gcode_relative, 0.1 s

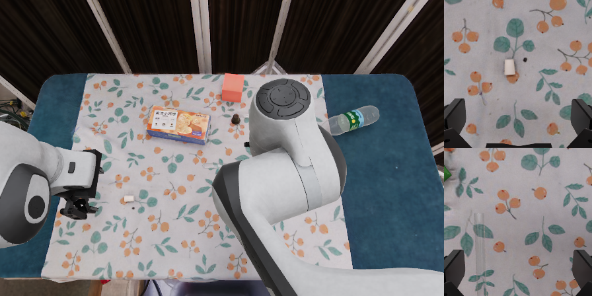R 425 -130 232, 1 -11 -99, -100 -2 -1, 85. L 370 287 208, 1 -9 -100, -100 -3 -1, 85. Camera 235 -23 852, 36 1 -93, 2 -100 0

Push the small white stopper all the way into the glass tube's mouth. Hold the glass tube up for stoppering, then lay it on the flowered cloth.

T1 G91 G1 X11.5 Y13.7 Z-20.2 A-2.2 B-0.1 C0.2 S85.0
T2 G91 G1 X2.4 Y2.4 Z-17.0 A-1.8 B0.0 C0.3 S85.0
